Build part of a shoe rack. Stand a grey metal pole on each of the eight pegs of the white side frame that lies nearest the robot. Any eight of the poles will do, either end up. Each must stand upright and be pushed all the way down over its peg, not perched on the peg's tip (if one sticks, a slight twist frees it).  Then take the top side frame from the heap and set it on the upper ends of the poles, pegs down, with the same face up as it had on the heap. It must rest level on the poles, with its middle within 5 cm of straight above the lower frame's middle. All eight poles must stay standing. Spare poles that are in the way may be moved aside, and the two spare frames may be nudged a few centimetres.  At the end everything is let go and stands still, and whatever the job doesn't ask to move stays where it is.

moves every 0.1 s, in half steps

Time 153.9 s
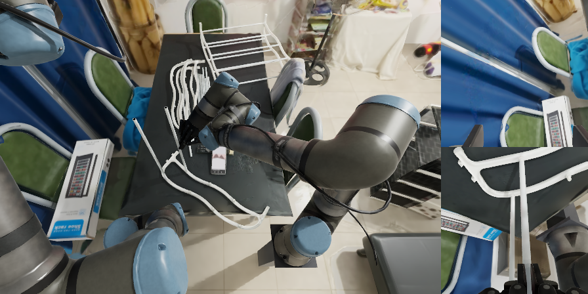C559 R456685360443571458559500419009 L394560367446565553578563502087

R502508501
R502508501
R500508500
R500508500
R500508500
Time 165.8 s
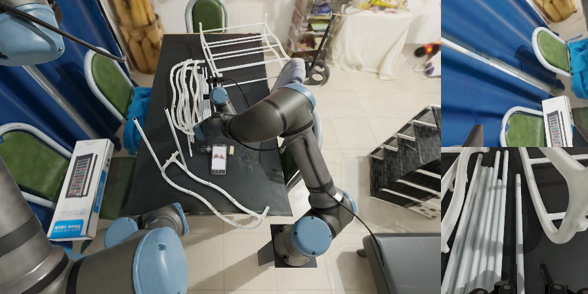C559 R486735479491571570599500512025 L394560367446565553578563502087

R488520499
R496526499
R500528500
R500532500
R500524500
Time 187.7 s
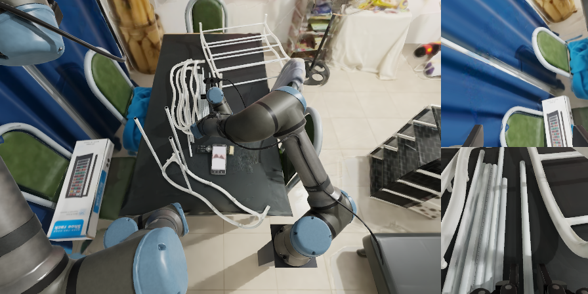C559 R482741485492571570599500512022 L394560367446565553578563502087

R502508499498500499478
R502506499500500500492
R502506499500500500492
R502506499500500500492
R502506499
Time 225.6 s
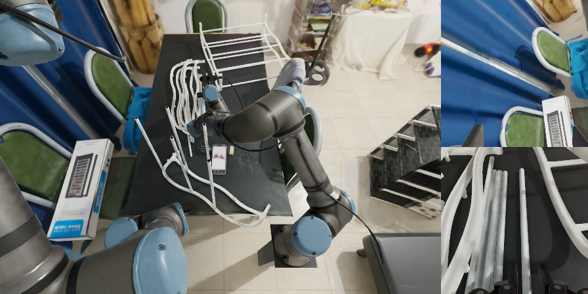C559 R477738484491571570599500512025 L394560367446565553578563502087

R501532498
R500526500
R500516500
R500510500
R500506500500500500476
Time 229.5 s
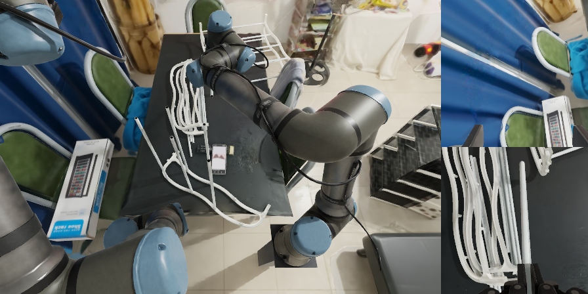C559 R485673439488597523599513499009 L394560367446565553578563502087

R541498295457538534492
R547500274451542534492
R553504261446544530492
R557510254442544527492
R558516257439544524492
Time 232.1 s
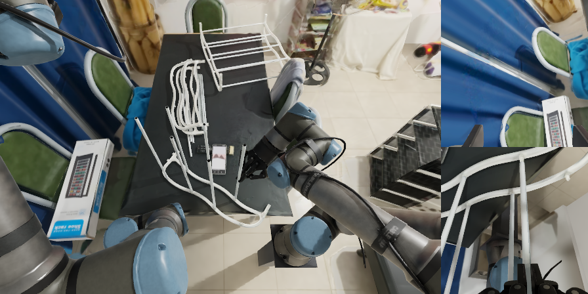C559 R513685326443570458559500419009 L394560367446565553578563502087

R498506499
R502508501
R502510501
R504512501
R501510502
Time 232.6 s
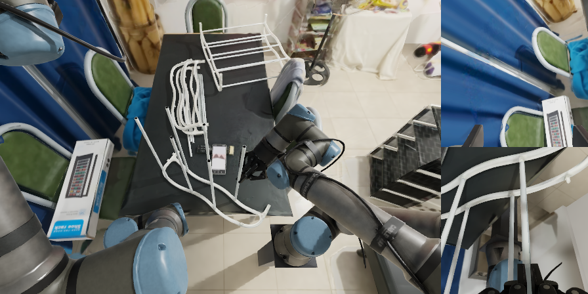C559 R513687326443570458559500419009 L394560367446565553578563502087

R501506502
R500506500
R500506500
R500508500
R500506500
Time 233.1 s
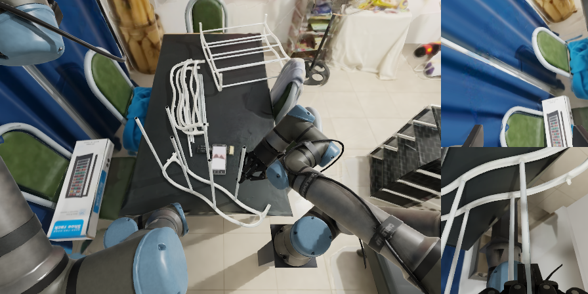C559 R513688327443570458559500419009 L394560367446565553578563502087

R500506500
R500506500
R500506500
R500506500
R502508501
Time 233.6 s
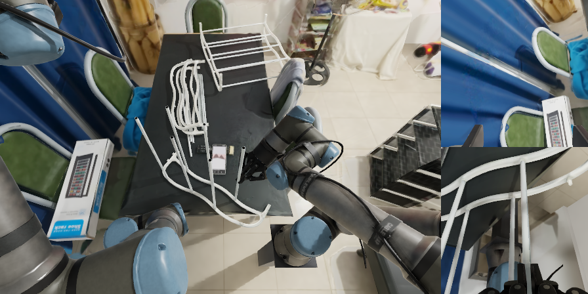C559 R513688327442570458559501419009 L394560367446565553578563502087

R502510501
R500500500
R500500500500500500492
R500498500
hold
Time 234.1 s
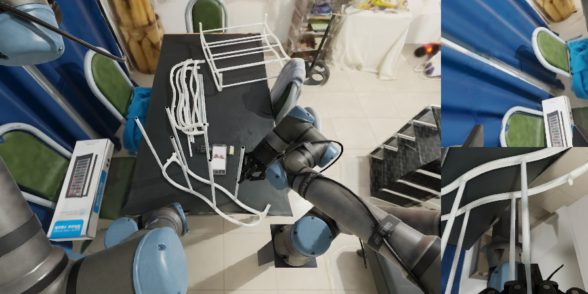C559 R513688327442570458559501419009 L394560367446565553578563502087

hold
hold
hold
R500500500500500500516
R500500500500500500516
R500500500500500500516
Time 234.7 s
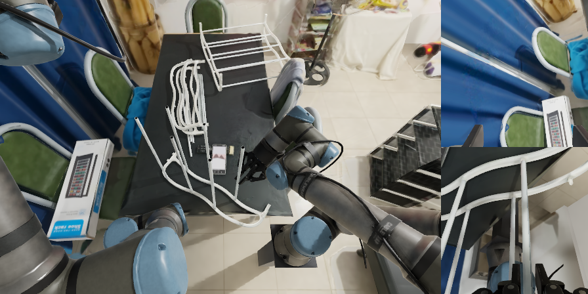C559 R513688327442570458559501419022 L394560367446565553578563502087

R500500500500500500505
hold
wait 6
R519476514
R537454525
R548436534
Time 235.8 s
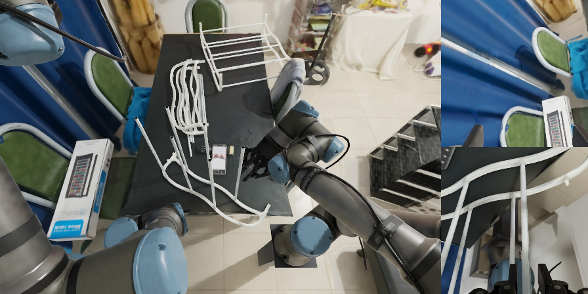C559 R517683329442570458559501419025 L394560367446565553578563502087

R548440534
R531462523
R514486510
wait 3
R498502508502498501500
R491504531512494501500
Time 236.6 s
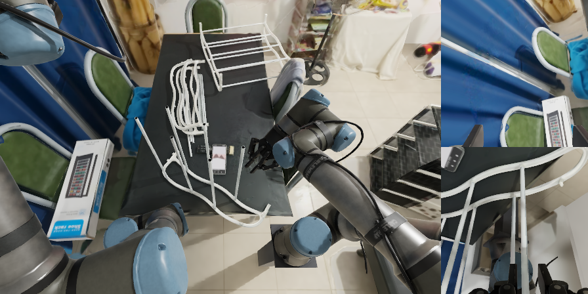C559 R522677333442570458559501419025 L394560367446565553578563502087

R481510567525486501500
R470516608537480500500
R459524644548472499500
R448532677557468497500
R436542704566462496500
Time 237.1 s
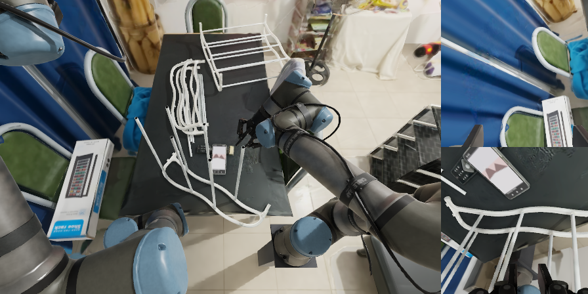C559 R513682363449582475574527438025 L394560367446565553578563502087

R425554728570460495500
R418564747573456492500
R413576758576456488500
R410584761577456484500
R409592755576460482500
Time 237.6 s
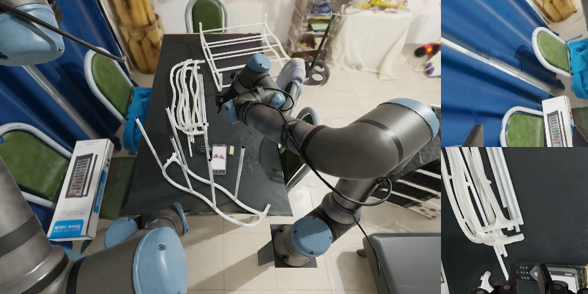C559 R496696414458590508589543483025 L394560367446565553578563502087

R413598743574462479500
R419600722571466476500
R427602700565470475500
R437598671559476475500
R449594644553480475500
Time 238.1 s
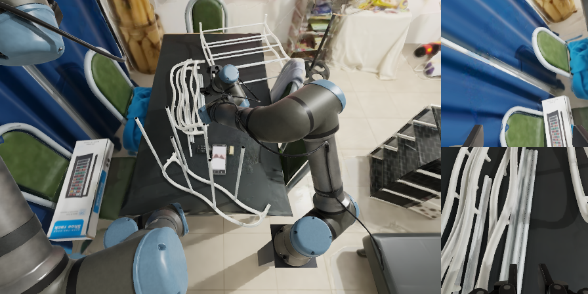C559 R477720467468581550594520529025 L394560367446565553578563502087

R462582614546484478500
R472570586535488481500
R481554559525492486500
R488534534515496492500
R496516515507498496500
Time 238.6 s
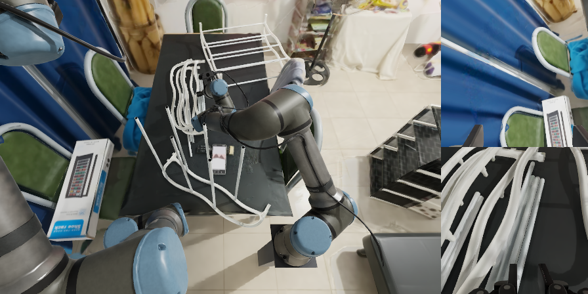C559 R472732483473571565592501538025 L394560367446565553578563502087

R499506504
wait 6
R500502500
R499504502
R499504502
R499504504
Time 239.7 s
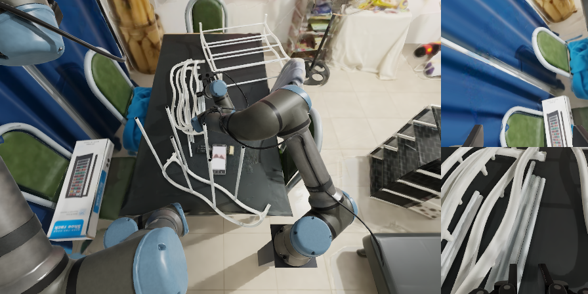C559 R472734484473571565592500538025 L394560367446565553578563502087

R499504502
R501506504
R501504502
R501504504
R499504502
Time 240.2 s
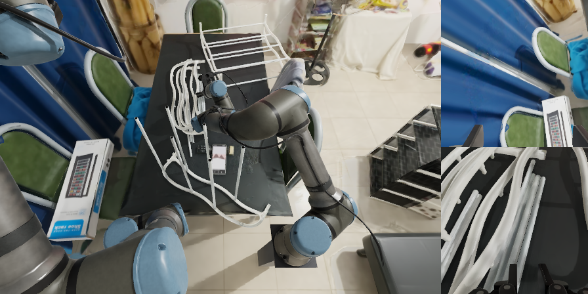C559 R472735484473571565592500538025 L394560367446565553578563502087

R499504504
R499504502
R499504502
R502504501
R502504501
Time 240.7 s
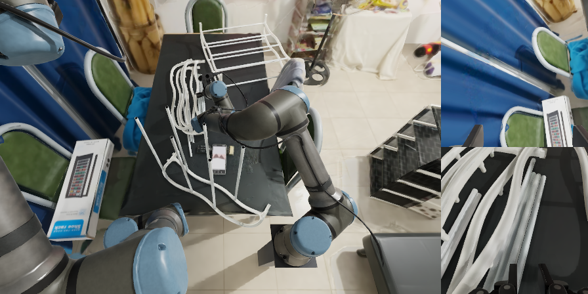C559 R471736485473571565592500538025 L394560367446565553578563502087

R502504501
R500506500
R500506500
R500506500
R500506500
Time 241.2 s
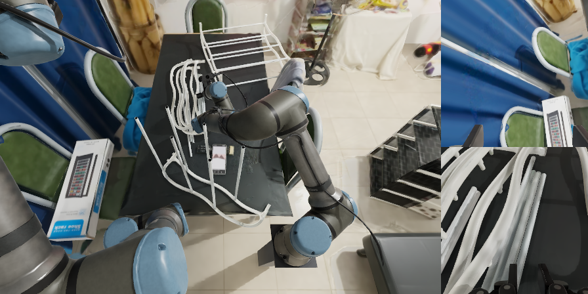C559 R471737485473571565592500538025 L394560367446565553578563502087

R500506500
R500504500
R500504500
R500504500
R500506500
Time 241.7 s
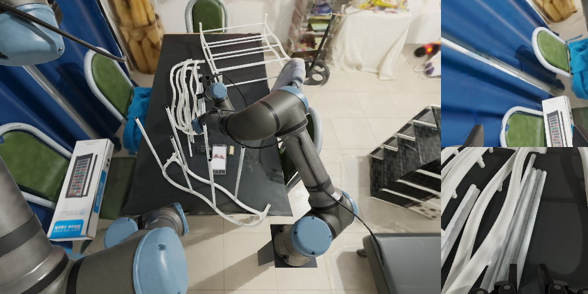C559 R472738485473571565592500538025 L394560367446565553578563502087

R500506500
R500506500
R500506500
R500500500
hold
R501498498
R501496498
R500494500
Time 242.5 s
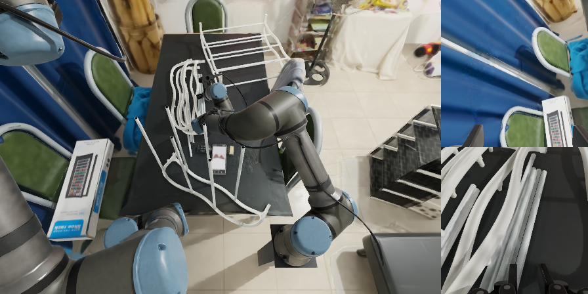C559 R471738485473571565592500538025 L394560367446565553578563502087

R500494500
R500494500
R500494500
R500500500
R500506500
R500506500
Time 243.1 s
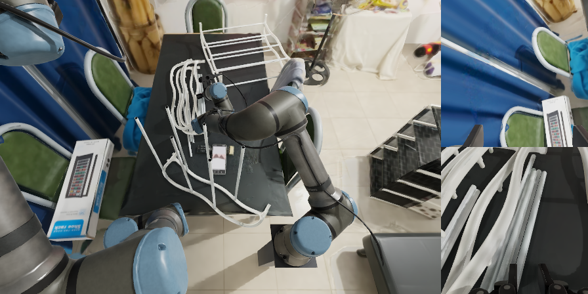C559 R471738485473571565592500538025 L394560367446565553578563502087

R502506499
R511504499
R520504502
R526504503
R524504503
